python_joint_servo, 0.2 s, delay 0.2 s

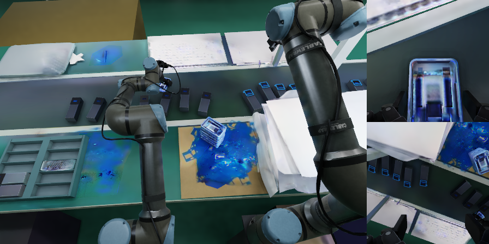R joints -80 -90 -65 -95 85 167, 559 -348 552, 32 -2 -95, -35 93 -14, 88. L joints -88 -153 -51 -44 81 23, 936 146 2, 39 -16 -91, -40 -92 0, 88. Camera -102 40 1047, 57 -1 -82, -5 -100 -2
right.servo_j([-1.396, -1.575, -1.130, -1.661, 1.485, 2.921])
right.gripper.move(0.088)
left.servo_j([-1.535, -2.678, -0.889, -0.762, 1.414, 0.409])
left.gripper.move(0.088)

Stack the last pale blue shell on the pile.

right.gripper.move(0.087)
left.gripper.move(0.048)
